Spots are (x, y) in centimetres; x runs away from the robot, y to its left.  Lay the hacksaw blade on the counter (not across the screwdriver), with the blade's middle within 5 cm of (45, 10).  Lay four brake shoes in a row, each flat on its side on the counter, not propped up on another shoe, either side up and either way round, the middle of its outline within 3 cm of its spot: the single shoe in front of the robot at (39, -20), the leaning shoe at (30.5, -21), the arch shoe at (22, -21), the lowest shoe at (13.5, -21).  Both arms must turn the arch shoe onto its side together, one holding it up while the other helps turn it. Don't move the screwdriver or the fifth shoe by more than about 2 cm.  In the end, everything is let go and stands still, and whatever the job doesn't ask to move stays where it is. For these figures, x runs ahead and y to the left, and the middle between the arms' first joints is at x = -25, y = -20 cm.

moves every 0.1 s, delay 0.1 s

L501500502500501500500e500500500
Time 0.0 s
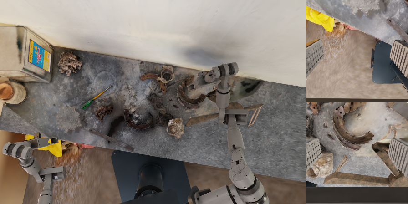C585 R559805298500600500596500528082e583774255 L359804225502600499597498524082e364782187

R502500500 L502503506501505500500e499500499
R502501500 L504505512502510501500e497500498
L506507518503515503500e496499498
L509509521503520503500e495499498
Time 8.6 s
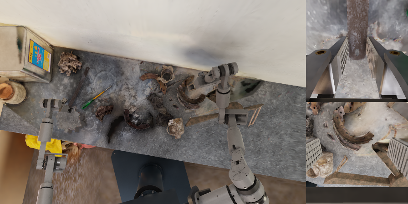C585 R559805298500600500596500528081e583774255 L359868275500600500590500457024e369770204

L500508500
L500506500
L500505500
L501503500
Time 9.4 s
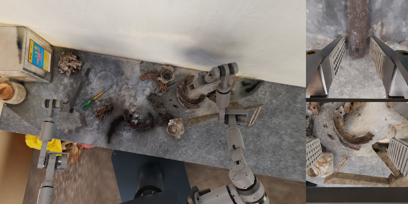C585 R559805298500600500596500528081e583774255 L359871275500600500590500457040e370769205

hold
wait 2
L500496500
L500492500
L500489500500500500510
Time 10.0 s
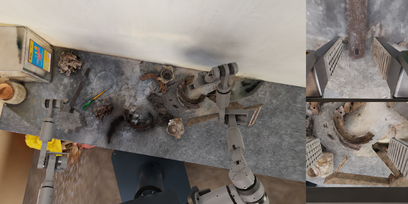C585 R559805298500600500596500528081e583774255 L360869276500600500590500456041e370770205

L500487501500500500510
L499489500500500500508
L499489500500500500511
L500487500500500500510
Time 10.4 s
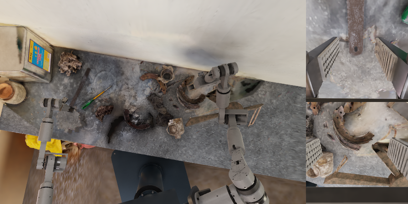C585 R559805298500600500596500528081e583774255 L360864276500600500590500456049e369770204

L500488501500500500509
L500489500500500500512
L500487500500500500510
L500489501501500500508
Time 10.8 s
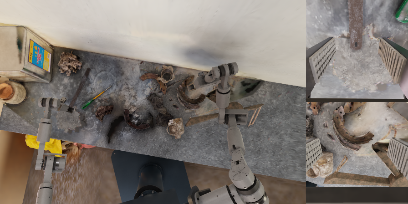C585 R559805298500600500596500528081e583774255 L360858276500600500590500456062e367770203

L499489501501500500512
L499487499500500500510
L499488500500500500509
L500489501500500500512
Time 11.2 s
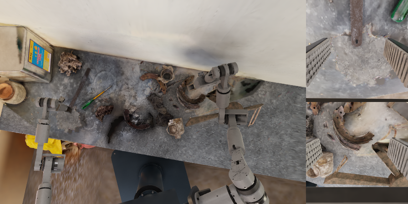C585 R559805298500600500596500528081e583774255 L359854276500600501590501456070e366770202

L500487500500499500510
L500488500500500500509
L500491501500500500505
L500491501
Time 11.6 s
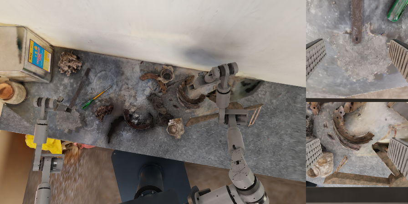C585 R559805298500600500596500528081e583774255 L359850275500600500590500456078e365770202

L500495500
hold
hold
hold
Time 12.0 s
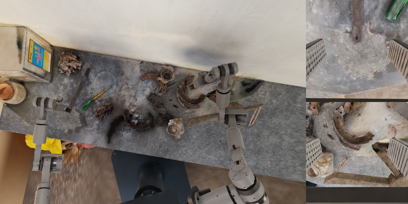C585 R559805298500600500596500528081e583775254 L360848276500600500590500456078e365770203

R499502500e500501499
R494510503502499498500e498504496
R487520506504497497500e497508491
R480530506505496496500e495511487
R472538505506494495500e494514483
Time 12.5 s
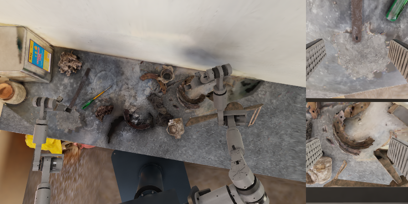C585 R554812301504600506595495531081e582777251 L360848276500600500590500456078e365770203

R463544503508492496500e493515480
R454548499509490497500e493517476
R446551492510488499500e492517474
R436550483510486502500e492517472
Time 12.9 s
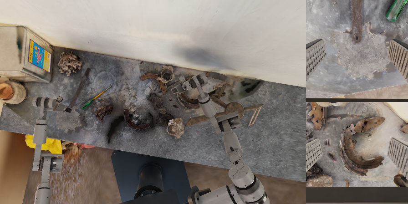C585 R535832302506598521589485542081e579784242 L360848276500600500590500456078e365770203

R428548472510484504500e492516471
R422544461509483507500e492514471
R419538450508482509500e493513471
R419531441507482511500e494511473
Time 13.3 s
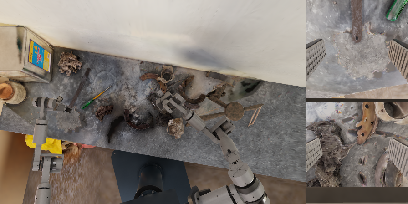C585 R502850288489593536578486560081e576790231 L360848276500600500590500456078e365770203

R422523434505482513500e494509475
R430515431503484513500e495508477
R440509433501486512500e494506480
R451504440500488510500e495505484
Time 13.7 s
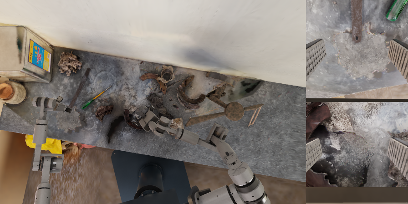C585 R471856261463586535564496577081e574793221 L360848276500600500590500456078e365770203

R466501454500491508500e497503488
R481500473500495505500e499502493
R494501490e499501498
R499500498
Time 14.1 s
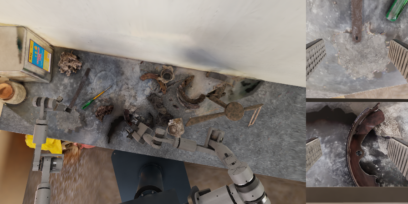C585 R462857248454583532557500582081e573794218 L360848276500600500590500456078e365770203

hold
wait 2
R500503500500500500492
R500505500500500500492
R499508500500500500486
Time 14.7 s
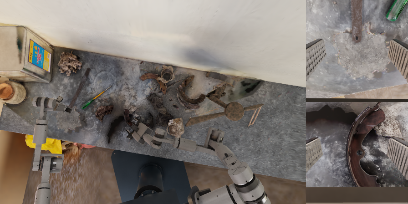C585 R462857248454583532557500582074e573794218 L360848276500600500590500456078e365770203

R499511500500500500493e500497508
R500513500500501500491e500497510
R500513502500500499494
R500512502500500499493
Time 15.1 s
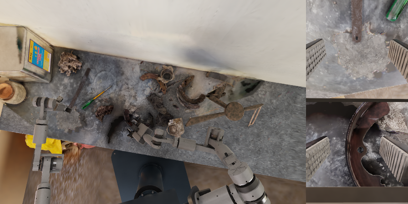C585 R462863248455583532558500581060e573794219 L360848276500600500590500456078e365770203

R500511501
R500511500
R500511500e500497507
R500510500e500497509
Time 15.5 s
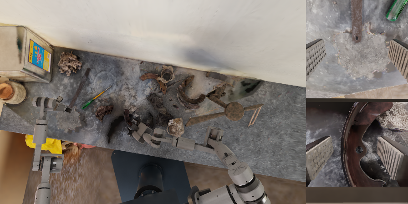C585 R462868248455583532558500581059e572793220 L360848276500600500590500456078e365770203

R500509501
R500506501
R501505499
R500502499500500500460
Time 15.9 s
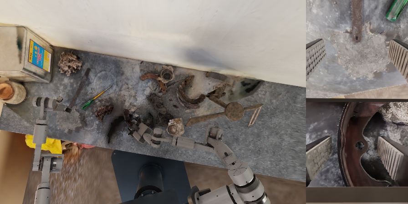C585 R462870249455583532558500582059e572793221 L360848276500600500590500456078e365770203

R500501500500500500460e500498506
R500500500500500501460e501498506
R500500501500500500466
R500500501500500500466
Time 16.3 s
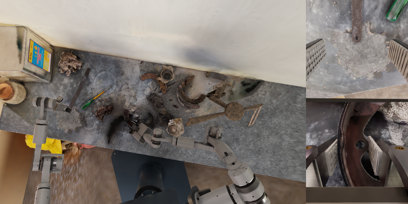C585 R462871248454583532558500582034e572792222 L360848276500600500590500456078e365770203

R500500500500500500466
R500497500
R500494500
R500491500
R500487500
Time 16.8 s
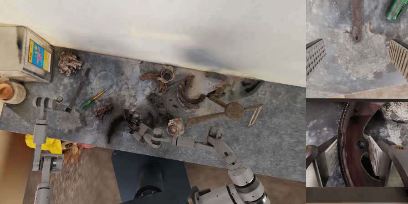C585 R463870248456584532558500581034e572792223 L360848276500600500590500456078e365770203

R499491501
R499491501e500495511
R500487500e500494513
R498490501
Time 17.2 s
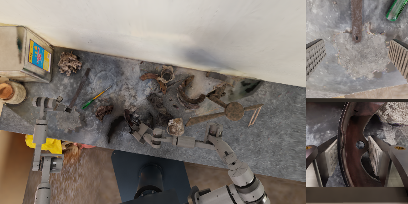C585 R463865248456584532558500581034e573791225 L360848276500600500590500456078e365770203

R499494501
R500494500
R499495500
hold
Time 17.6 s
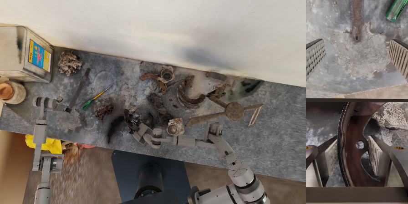C585 R463863248456584532558500581034e573791227 L360848276500600500590500456078e365770203

hold
hold
R499500503e499500500
R497501511502499499490e496499502
R494503522503497498490e492497504
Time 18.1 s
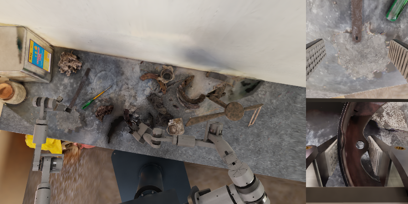C585 R462863250456584532558499582034e572790227 L360848276500600500590500456078e365770203

R490503531504496497490e488496506
R489502540505496497490e484494508
R487501546505495497490e482492510
R487501551505495497490e480491511
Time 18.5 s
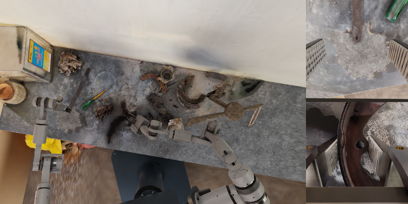C585 R458865266457583535551491586034e566788230 L360848276500600500590500456078e365770203

R487499552505495497490e478489511
R487498552504495497490e476488512
R487497550504495497490e475487512
R488495547504495498490e476486511
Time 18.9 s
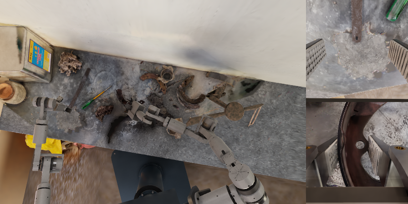C585 R452864290458583537541481589034e556783235 L360848276500600500590500456078e365770203

R488494542503494499490e478486510
R489494538502495499490e478485509
R490495532502496500490e480486508
R490495526502496500490e483487507
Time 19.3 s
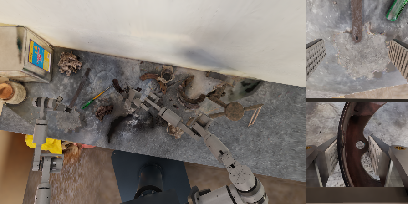C585 R448862304456582537534478591034e548778239 L360848276500600500590500456078e365770203

R492495520502497500490e485488506
R493496514501497501490e488490505
R494497510e491493503
R497498506e494495502
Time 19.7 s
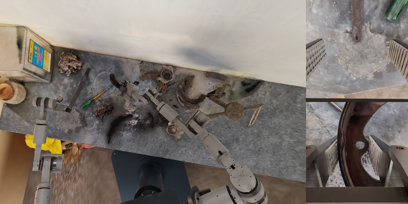C585 R446861310454581536530476592034e543774241 L360848276500600500590500456078e365770203

R498499502e498498501
hold
hold
hold
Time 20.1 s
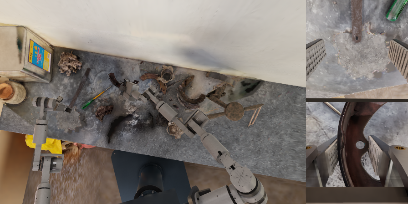C585 R445861311454581536531477592034e542773241 L360848276500600500590500456078e365770203

hold
R500502500
R500504500
R500508500
R500512500
R500512499e496492506
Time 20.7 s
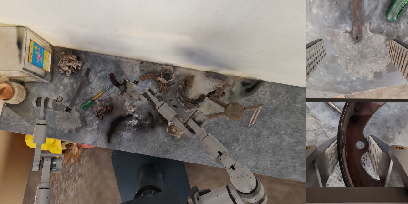C585 R445864311454581536530476592034e541772242 L360848276500600500590500456078e365770203

R500510499e496491507
R500508501
R501507501
R500504500
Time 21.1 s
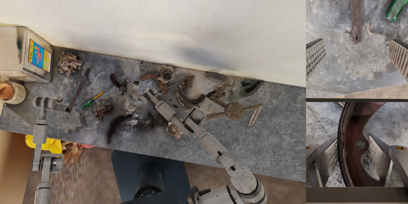C585 R446868311454581536530476592034e539769243 L360848276500600500590500456078e365770203

R500503500
R500501500500499500520
R500500500500500500520
R500500500500500500519
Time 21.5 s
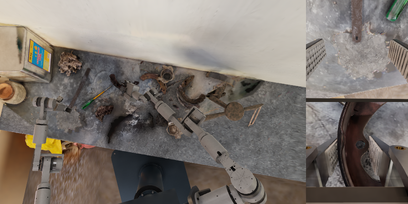C585 R445868311453581536530477592045e538768243 L360848276500600500590500456078e365770203

R500500500500500500508
hold
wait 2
R500498500
R500494500
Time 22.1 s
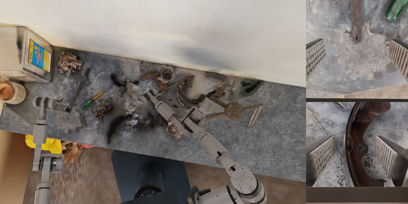C585 R445868311453581536531476592052e538769243 L360848276500600500590500456078e365770203

R500489500
R500487501
R501492500e509498508
R500490501501500500513e509497509
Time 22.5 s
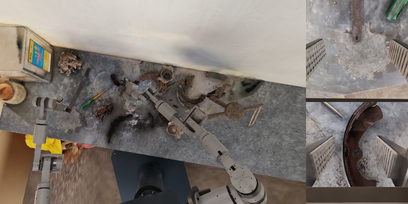C585 R444863311453580536531477592052e541770244 L360848276500600500590500456078e365770203

R501487502501499499513
R500490501500500500511
R500491500500500500518
R500488500500500500516
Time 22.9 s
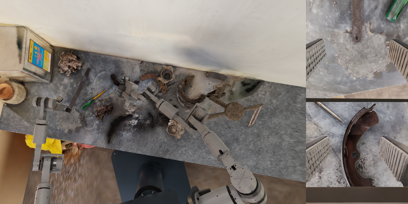C585 R444859311453581536530476592068e544770246 L360848276500600500590500456078e365770203

R500490501501500500512
R500493501
R500493500e505495508
R501496500e504495507
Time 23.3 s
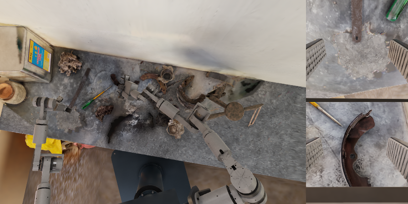C585 R445855311453581537531476592079e546770247 L360848276500600500590500456078e365770203

R501498501
hold
hold
hold
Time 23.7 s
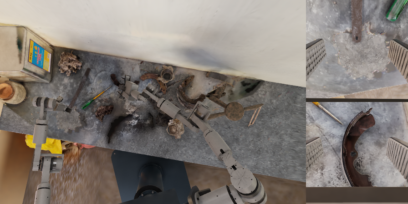C585 R445855311454581537530476592079e549769249 L360848276500600500590500456078e365770203

hold
R505501504499501501500e504501502
R520502514498505502500e518504506
R542503525497509504500e536509510
R563503532496512505500e556512511
R582504534495514506500e571511511
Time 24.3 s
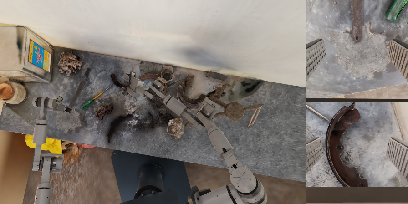C585 R459854320453579539543482589079e562771252 L360848276500600500590500456078e365770203

R594502528494515506500e584507508
R603501516493514505500e592500503
R605497501493512504500e596491498
R603495485491510502500e596481493
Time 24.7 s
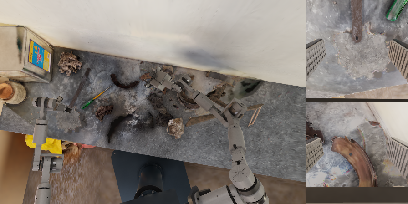C585 R499853327453578540561496579079e597771253 L360848276500600500590500456078e365770203

R596494468489508501500e590471489
R586492455489506500500e582464486
R576492446488504498500e571459485
R564492443488503497500e557458487
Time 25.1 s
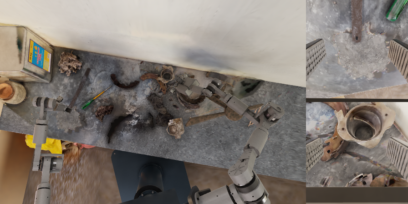C585 R534850309455584531569510572079e630759248 L360848276500600500590500456078e365770203

R551493448489502497500e543462489
R537495457491501497500e529470492
R521497474494501498500e516481496
R508499490e506492498
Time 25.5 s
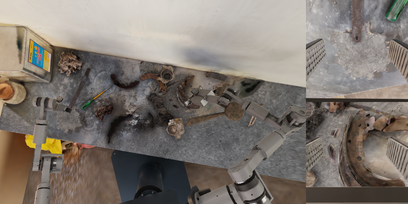C585 R549847290459589520571517568079e644747245 L360848276500600500590500456078e365770203

R502499498
hold
hold
hold
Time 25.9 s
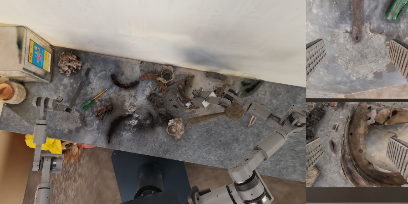C585 R550847290459589520571518568079e645746245 L360848276500600500590500456078e365770203

hold
R499503501
R497505501
R495509500
R494512501
R494512501501500499493
